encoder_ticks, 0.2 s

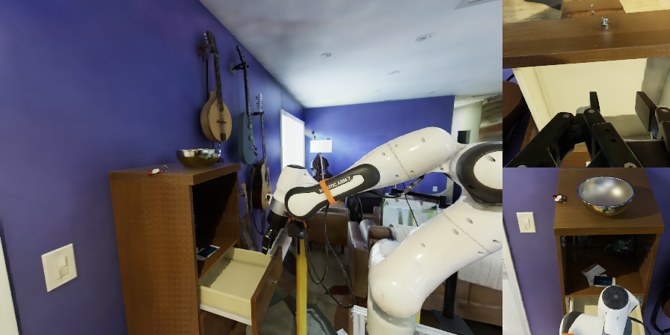R joints -6 -42 -6 -161 -1 139 -9, 393 -71 287, 35 0 -94, 1 100 0, 40. Camera 113 620 695, 43 -89 -12, -90 -43 -4
1977,1565,1981,214,2035,3629,1950,40

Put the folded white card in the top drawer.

2019,1576,1948,246,2052,3651,1993,40
